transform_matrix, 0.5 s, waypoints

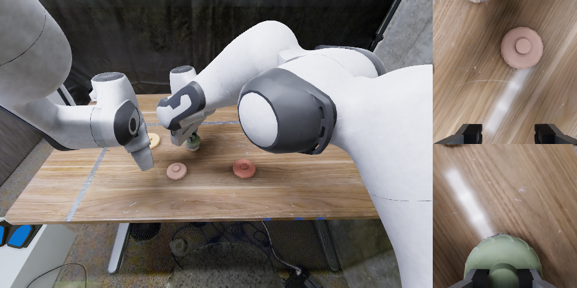R 614 132 61, -1 -1 -100, 87 -50 0, 21. L 461 279 123, 0 0 -100, -86 -50 0, 42. Camera 20 37 629, 69 0 -72, -2 -100 -1
right matrix: 0.499 0.867 -0.009 0.614 0.867 -0.499 -0.009 0.132 -0.012 -0.003 -1.000 0.061; gripper: 0.021
left matrix: 0.505 -0.863 0.000 0.461 -0.863 -0.505 0.002 0.279 -0.001 -0.001 -1.000 0.123; gripper: 0.042

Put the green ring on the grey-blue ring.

right matrix: 0.493 0.870 -0.001 0.614 0.870 -0.493 -0.001 0.132 -0.001 0.000 -1.000 0.059; gripper: 0.043
left gripper: 0.043
